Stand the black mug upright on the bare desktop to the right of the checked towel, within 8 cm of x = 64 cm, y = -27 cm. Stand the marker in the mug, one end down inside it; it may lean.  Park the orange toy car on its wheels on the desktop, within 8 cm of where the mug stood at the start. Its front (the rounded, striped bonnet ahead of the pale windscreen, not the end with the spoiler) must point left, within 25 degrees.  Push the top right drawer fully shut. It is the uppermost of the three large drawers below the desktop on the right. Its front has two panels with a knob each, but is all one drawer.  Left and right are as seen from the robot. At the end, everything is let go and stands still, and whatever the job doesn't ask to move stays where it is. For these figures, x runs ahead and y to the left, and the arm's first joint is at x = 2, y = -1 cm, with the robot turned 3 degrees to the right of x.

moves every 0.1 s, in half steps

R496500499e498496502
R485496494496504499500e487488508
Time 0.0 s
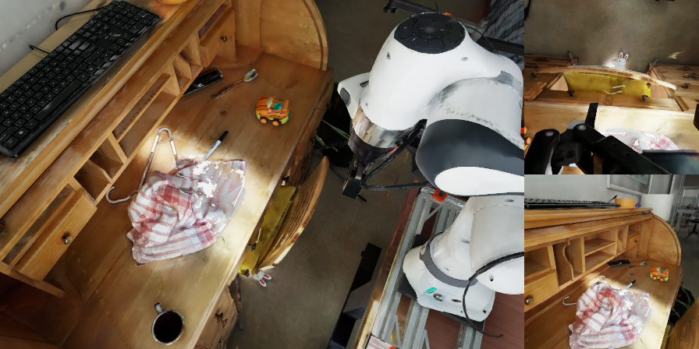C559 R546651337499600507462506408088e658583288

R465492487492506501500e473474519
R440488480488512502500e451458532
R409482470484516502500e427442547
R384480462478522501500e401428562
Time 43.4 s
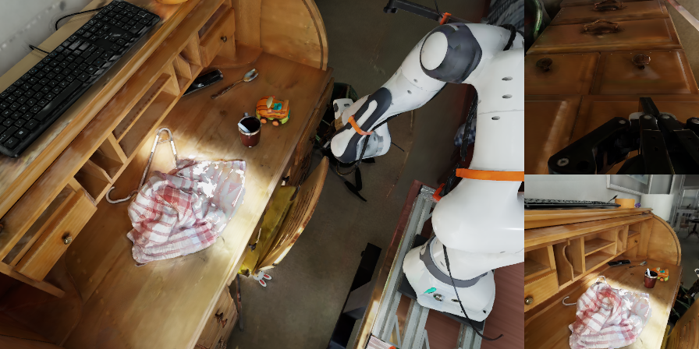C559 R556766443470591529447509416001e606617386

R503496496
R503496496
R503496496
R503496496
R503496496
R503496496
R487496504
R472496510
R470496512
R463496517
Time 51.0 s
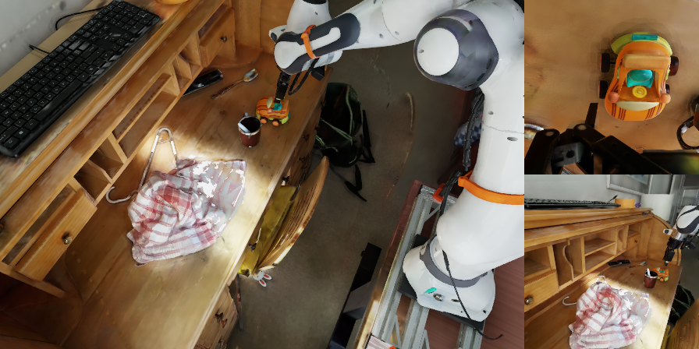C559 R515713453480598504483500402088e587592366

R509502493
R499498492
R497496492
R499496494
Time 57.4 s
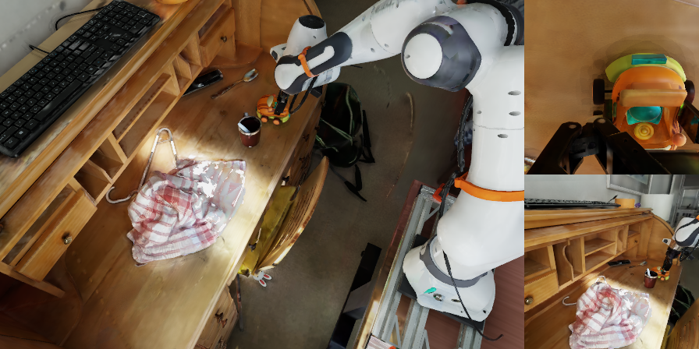C559 R515725451480598506480501402064e585596369

R493382479
R494366469
R497360463
R497358459494502501490
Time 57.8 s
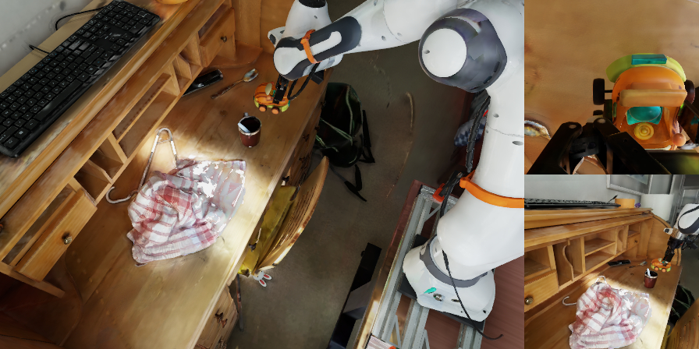C559 R513708449480598506480502402064e587588362

R497360459494502501490
R497364459494502501490
R498402469
R499440480
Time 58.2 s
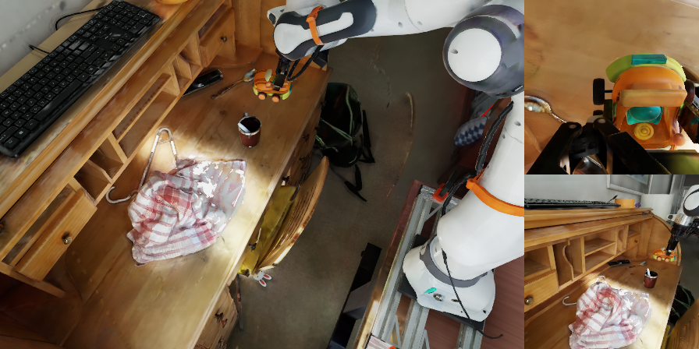C559 R513692445481598506480502402064e590580353

R500474488
R497494494496502503490
R496498497496502503490
R494494499496502503490
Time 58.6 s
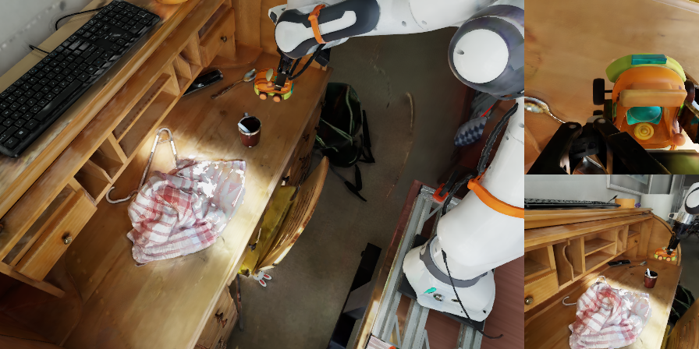C559 R514690443481598505479501402064e590579351

R492490503
R492490503
R494492503
R496492503
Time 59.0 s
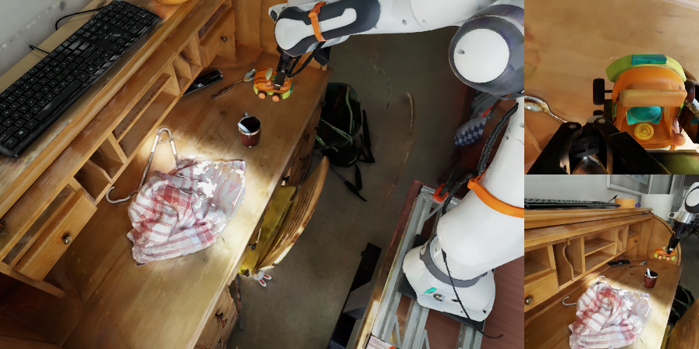C559 R513689443480598505479500402064e591579351

R497496504
hold
hold
R500504502
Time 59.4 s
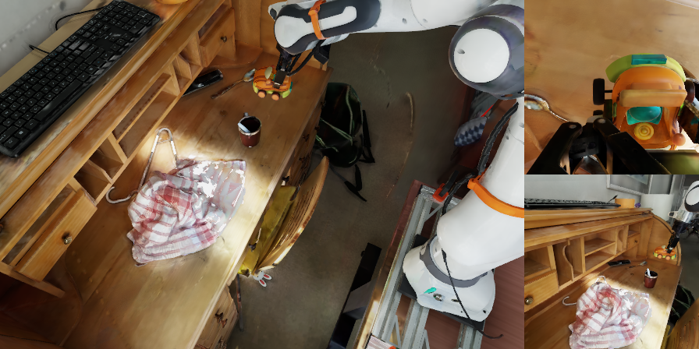C559 R513688443480598504479500402064e591579351

R500504502
R490500481500492500490
R483496459500486500490
R474492434500480500490
R471486415500478500490
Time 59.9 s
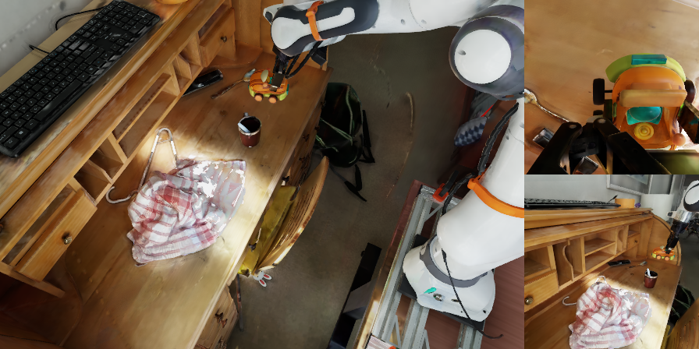C559 R509688439479598502486499401064e590578350

R474482404502476498490
R479478398502476498490
R481478397502476498490
R483478397502474498490
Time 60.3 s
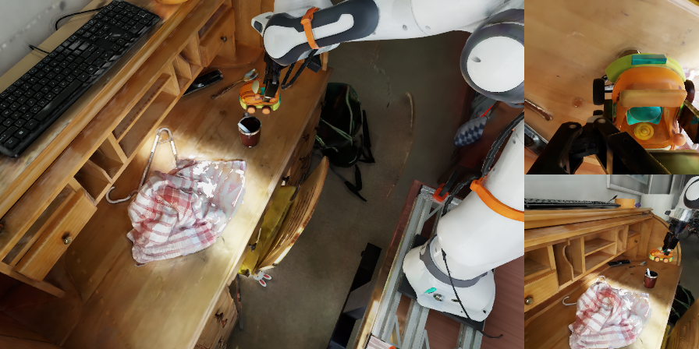C559 R503686426478598499498498400064e590575345

R483480397504474499490
R483482399504476499490
R483484399504476497490
R483486399504476497490
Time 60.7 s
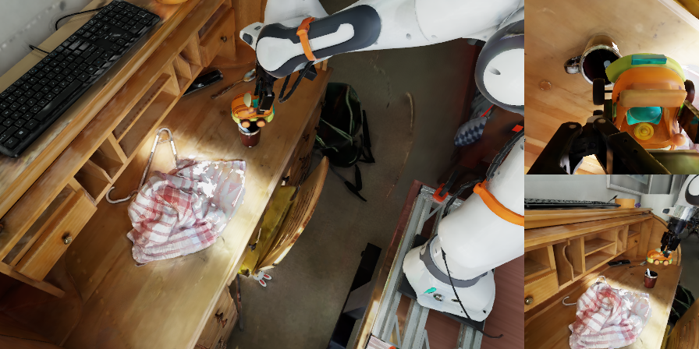C559 R498683412479598496512499401064e590573339

R483486401504476499490
R483488403502476498490
R482490405502478498490
R482490405504478499490
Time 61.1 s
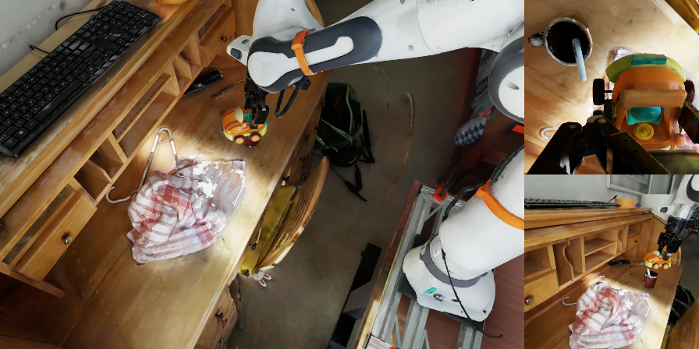C559 R493682398480598493524498403064e590571333

R480492407504478499490
R480494405504478499490
R480494407504478499490
R480496407504480501490
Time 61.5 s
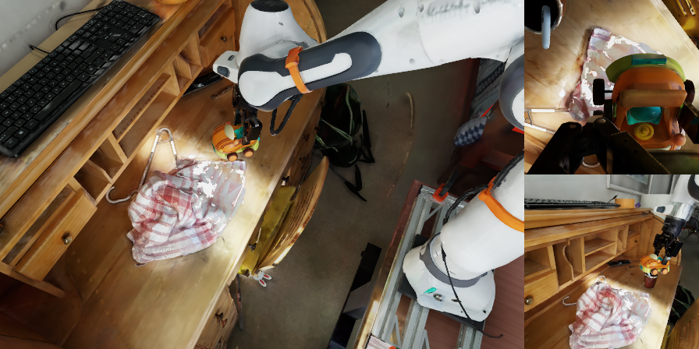C559 R487681385481598491536498407064e590570329

R480496409504480501490
R480498411504480501490
R479498413504480501490
R477498412504480501490
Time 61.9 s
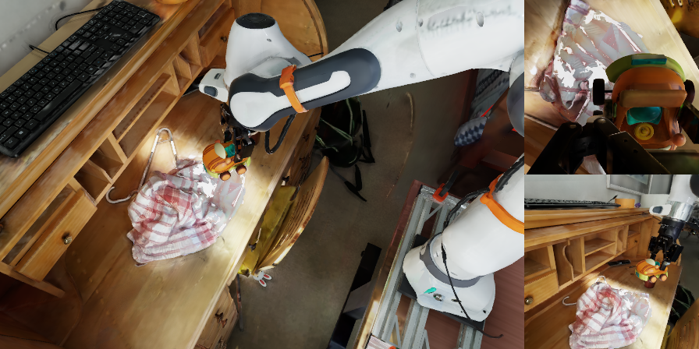C559 R482681371482598489546498411064e589569326

R475498412504480501490
R475496412504480501490
R475496412504480501490
R475498414504478501490
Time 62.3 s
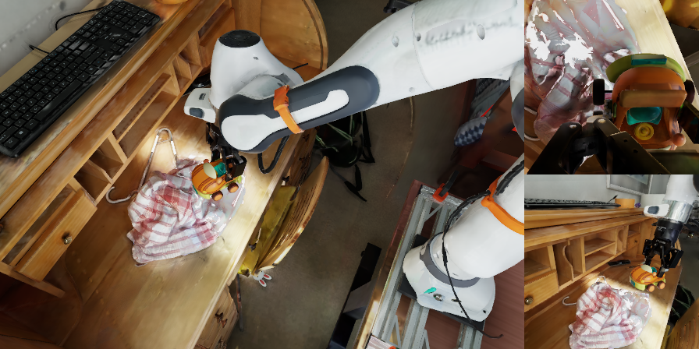C559 R476681357483598487556498417064e588569324

R475500416504478501490
R473502418504478501490
R470508419504480501490
R468512421504480501490
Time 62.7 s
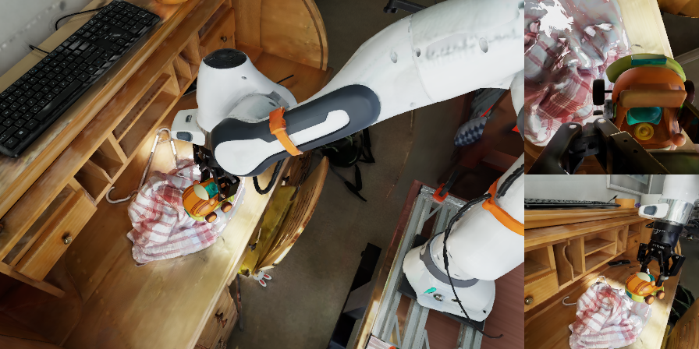C559 R472681344484598485564498424064e586569322

R464520423506480501490
R459526426506480501490
R455534427506482501490
R451540427504484503490
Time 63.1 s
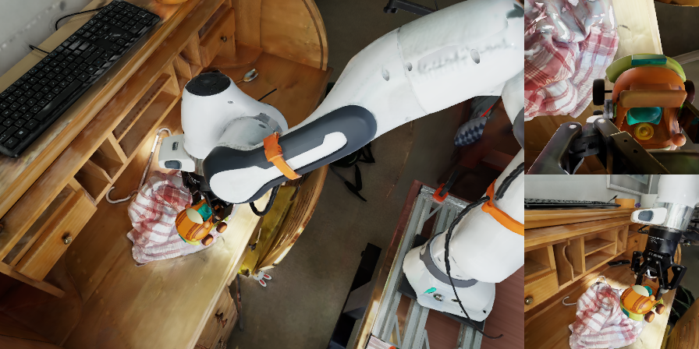C559 R469684331487598484573498432064e583571322

R449546429504486503490
R449550429503486504490
R449554431503488504490
R449558431503488504490
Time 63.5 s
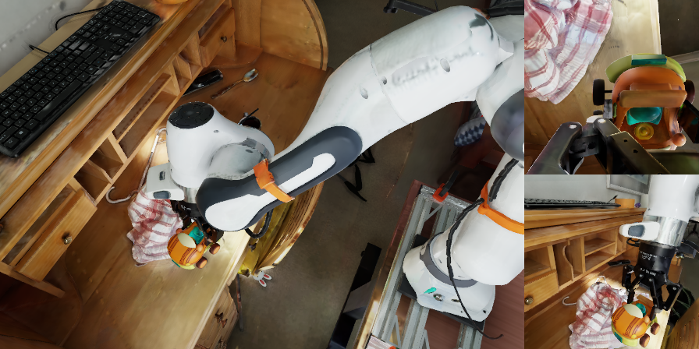C559 R464690320489598482579498439064e577574324

R449562431503490504490
R449564431503490504490
R449566431503490504490
R449568431503490504490
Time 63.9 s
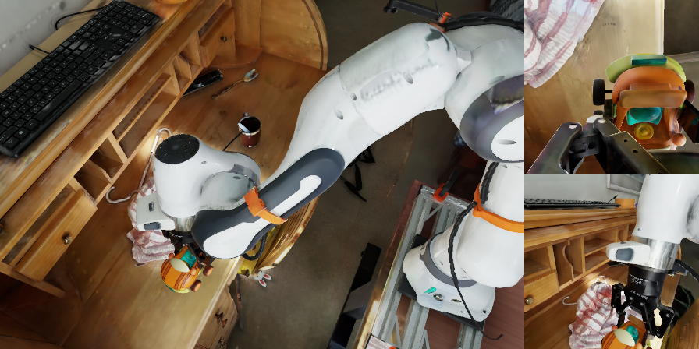C559 R460698309491598482584498445064e570578327

R448568433503490504490
R448568435503490504490
R448568435503490504490
R448568433503490504490
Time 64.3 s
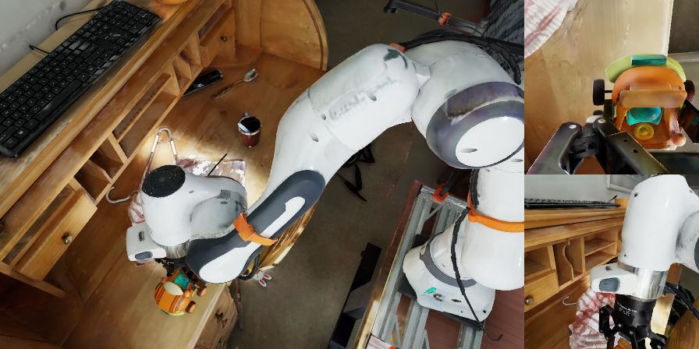C559 R455707298492598480587497452064e561584328

R450568433503490504490
R452566435503490504490
R455568444503492504490
R459566456505494507490
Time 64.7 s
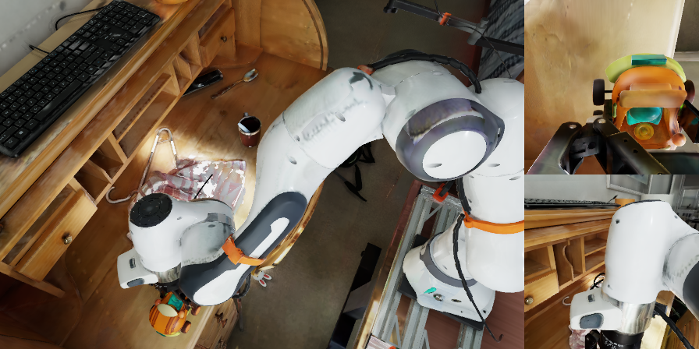C559 R452714290494598479590496457064e555590327

R465554471505498507490
R472552482505500507490
R477546489505502505490
R481544493505502505490
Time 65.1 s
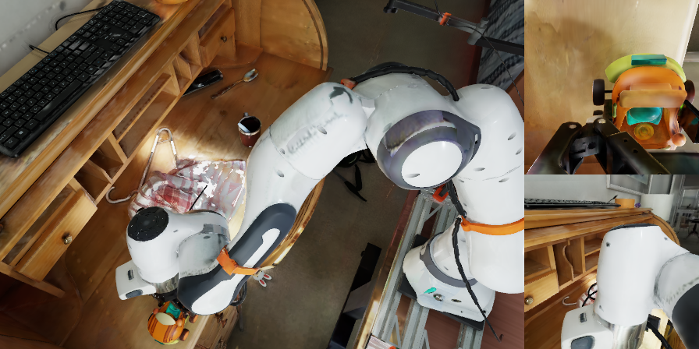C559 R449721286494598479591496459064e550595327

R483540492505502507490
R483532492505502507490
R485530494505502507490
R485528494505502507490
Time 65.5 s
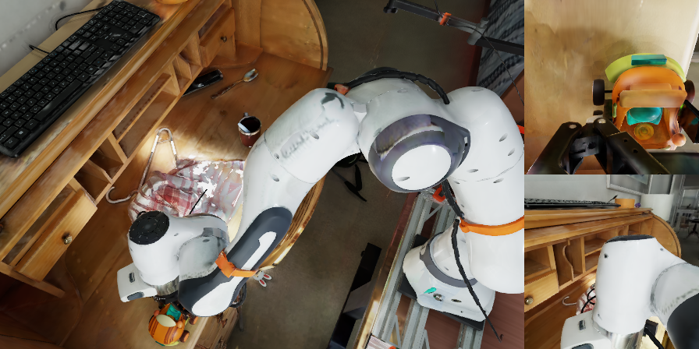C559 R449724286494598479591496459064e548598327

R486530496505502507490
R486532496507502505490
R489530494507502505490
R487522494505502505490
